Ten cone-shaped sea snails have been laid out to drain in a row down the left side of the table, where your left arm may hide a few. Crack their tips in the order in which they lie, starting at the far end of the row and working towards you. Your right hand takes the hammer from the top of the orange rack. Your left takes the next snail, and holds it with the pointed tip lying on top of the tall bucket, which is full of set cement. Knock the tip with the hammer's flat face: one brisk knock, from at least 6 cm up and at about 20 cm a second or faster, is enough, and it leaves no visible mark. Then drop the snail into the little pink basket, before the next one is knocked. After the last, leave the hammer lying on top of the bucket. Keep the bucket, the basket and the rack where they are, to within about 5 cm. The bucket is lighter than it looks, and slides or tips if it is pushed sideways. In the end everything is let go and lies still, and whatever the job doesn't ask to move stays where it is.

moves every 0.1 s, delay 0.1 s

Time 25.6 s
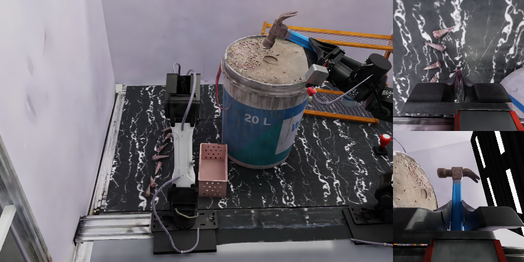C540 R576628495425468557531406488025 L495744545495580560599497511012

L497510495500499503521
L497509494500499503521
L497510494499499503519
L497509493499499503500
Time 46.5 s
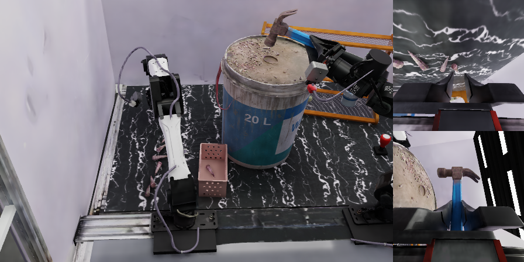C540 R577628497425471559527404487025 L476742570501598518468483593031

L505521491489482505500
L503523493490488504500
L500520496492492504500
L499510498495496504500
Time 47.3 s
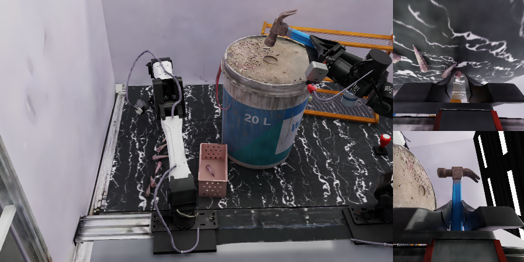C540 R577628497425471559527404487025 L477749568497600506451493587029

L501503498498501504500
L501503498498501503500
L501503498498501503500
L501502498499501502494
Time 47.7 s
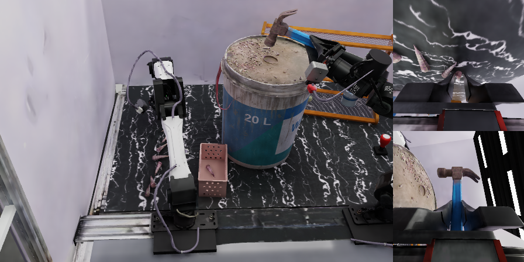C540 R577628497425471559527404487025 L477749568495600506451492587027

L501501498499500500494
L501501499499500500475
L500501500500500500478
L500500501500500499486
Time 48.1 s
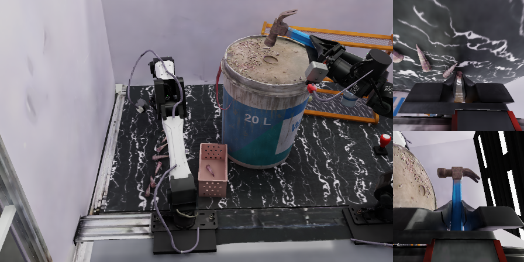C540 R577628497425471559527404487025 L477749567493600504452493587014

L500500501500500499486
L500500501501500499486
L500480501503500500490
R499500499 L501460502506501501490
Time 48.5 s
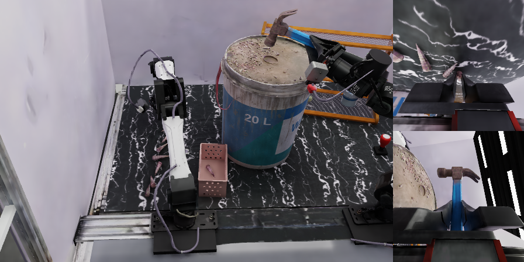C540 R577628497425471559527404487025 L477749567493600504452493587014

R499500498 L502433497509502501490
R499500498 L504405492513503502490
R499500497 L506379489519504503490
R499500497499500501490 L508366485522506504490
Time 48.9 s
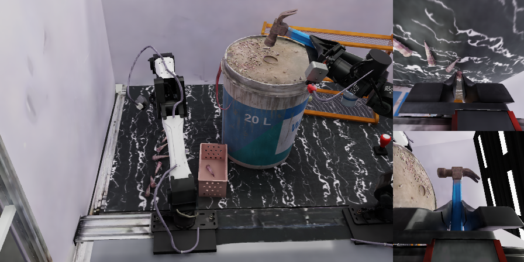C540 R577628497425471559527404487025 L477740566493600506452491587014

R500501497 L510372478522507505490
R500500498 L512388472520509506490
R501500498 L515401469520510506490
R502499498 L517406467520511507490
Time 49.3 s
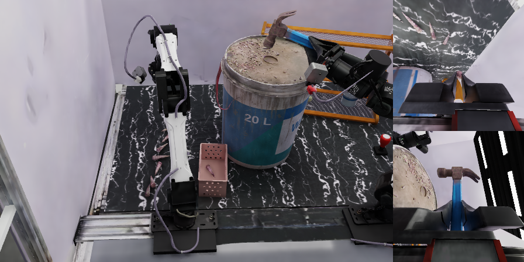C540 R576628496424471559527404488025 L480703562488595529457469585014

R502499499 L520402467524513508490
R502499499 L522397468527514510490
R502499500 L527400465529516511490
R502499500 L530401466531517513490
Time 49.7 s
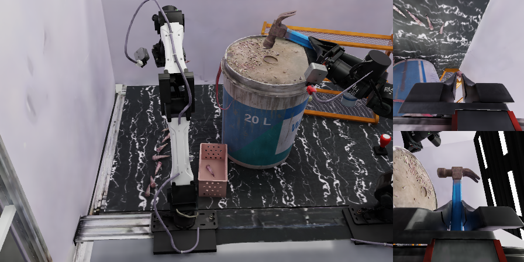C540 R576628496424471559527404488025 L486677552486587548468450581014

R502499499 L536409465531520514490
R502499499 L539413465532521515490
R501499499 L545424464531523516490
R501498500 L549432464531525516490
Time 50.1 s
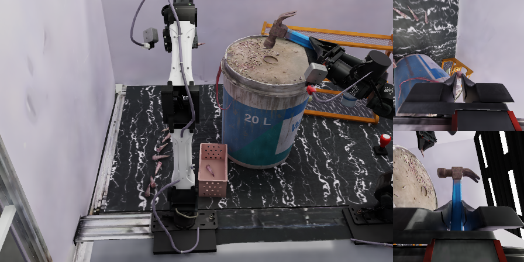C540 R576628496425471559527404488025 L498654540489571570489429570014

L554444464529527517490
L557453464529528517490
L559468465526529517490
L560479466524530516490
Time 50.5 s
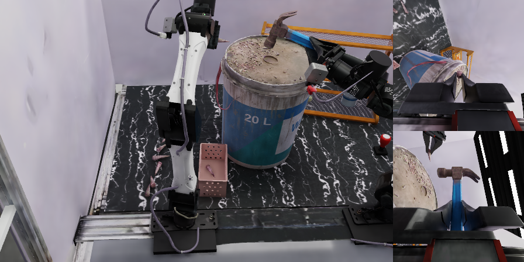C540 R577628496425471560527404488025 L517643526502555584518418554014

L555490471521528515490
L550498476518525514490
L539504483514520512490
L530505488511516510490
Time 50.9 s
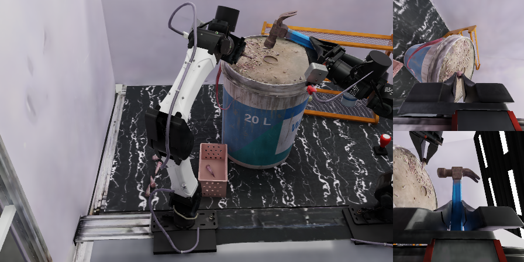C540 R577628496425471560527404488025 L536648515520549585545418537014

L518502494508510507490
L510499497507507505490
L505495498506504503490
L503498499505504503490
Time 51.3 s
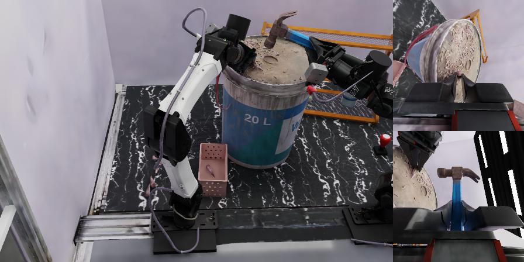C540 R577628496425471560527404488025 L542653513525550583555422531014

L502500499503503503490
L501503499502503503490
L501503498501503503490
L501503498501503503490
L501503498501503502490
L501503498501503502490
L501503498501503502490
L501503498501503502490
L501503498501503502490
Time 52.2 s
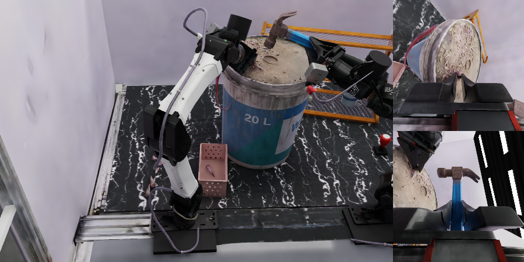C540 R577628496425471560527404488025 L542653513524549583556423529014

L501503498501503502490
L501503498500503502490
L501503498
L500503499
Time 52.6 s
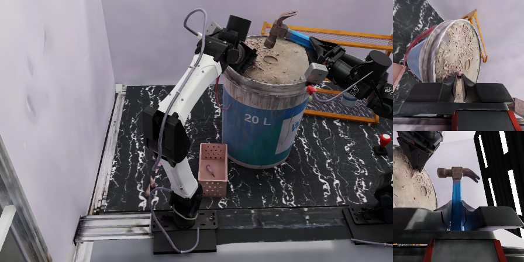C540 R577628496425471560527404488025 L542653513525548584557422527014

L499503499
L499503499
L500503499
L500503498
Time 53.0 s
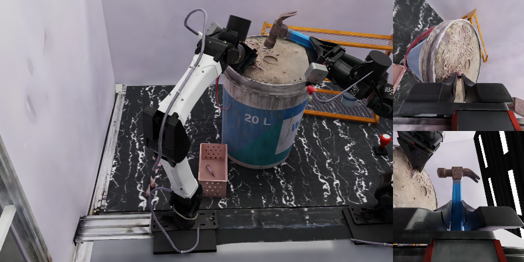C540 R577628496425471560527404488025 L543653513526548584558423526014

L500503498
L500503498
L501503498
L501503498
L501502499
L500502499
L500502499
hold
R501498501
R502497502
R496543504491500481490
R491589507482500461490
R491580506483500465490
R494558505488500475490
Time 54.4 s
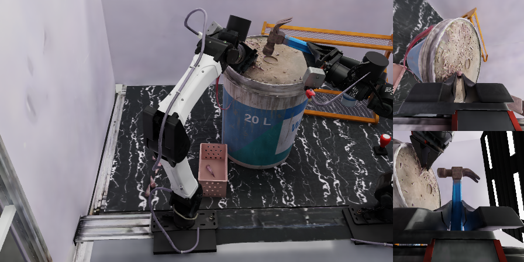C540 R575636497422484561515401494025 L543653513526548584558423526014

R500487508498500501490
R503434512505500519490
R503436511505500519490 L493492496501498499490
R506448505505500516490 L487483492503497498490
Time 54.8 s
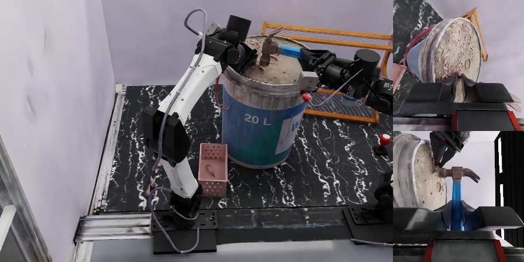C540 R573636500422490561510401497025 L543653513526548584558423526014

R508472498503499510490 L472470481504494498490
R504490498500498504490 L459455471506491497490
R503497499 L450455461505489499490
R504497499 L448456457506487499490
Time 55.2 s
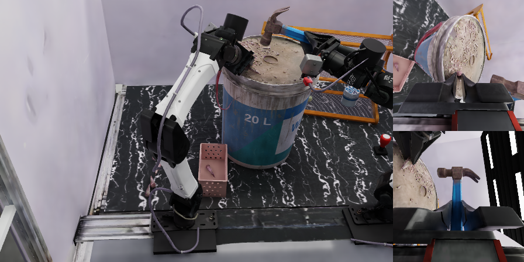C540 R574627500423480561520402493025 L538652506525555580561427531014

R504497499 L451478459503487504490
R504497499 L454501463499487508490
R504497499 L462528471495489514490
R503497499 L468545477493490517490
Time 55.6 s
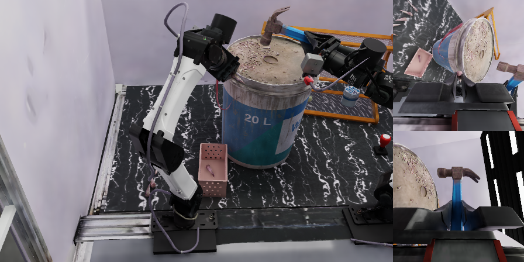C540 R574626500423479560522403494025 L525652490515562577567436539014

R502499499 L475562487493491520490
L479567495495492520490
R499504501 L485568505500493519490
R498505501 L489567511504494516490
